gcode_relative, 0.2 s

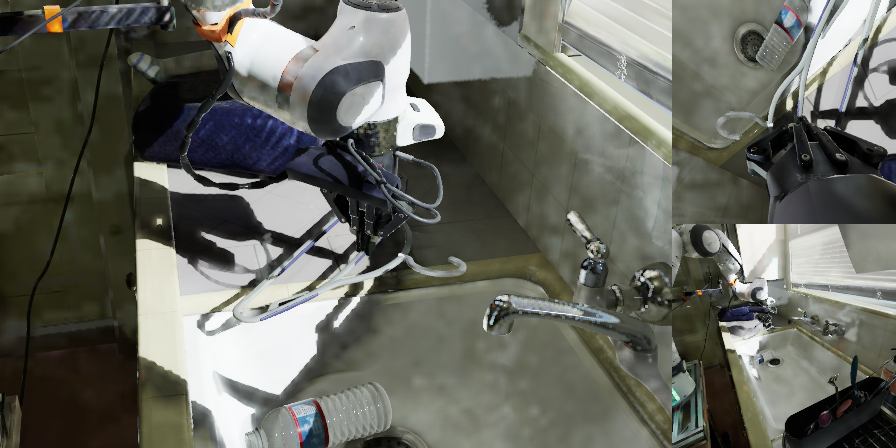R 552 360 40, 3 12 -99, -71 71 6, 8. Camera 253 -559 637, 23 83 -51, 96 -27 0

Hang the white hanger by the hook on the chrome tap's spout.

G91 G1 X-6.4 Y-23.8 Z29.4 A-5.0 B-6.1 C1.7 S0.2
